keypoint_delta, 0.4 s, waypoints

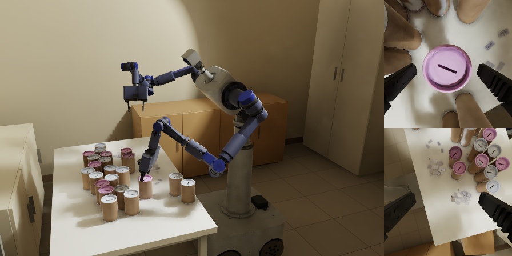R -355 626 2054, 3 91 -42, -100 -1 -8, 81. L -241 823 1550, -28 96 7, 25 0 97, 81. Base. Camera 949, 0 34 94, 100 0 0

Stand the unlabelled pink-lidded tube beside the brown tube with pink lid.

R500500500504500500496500499 L499528501502499504499499495 B500500500
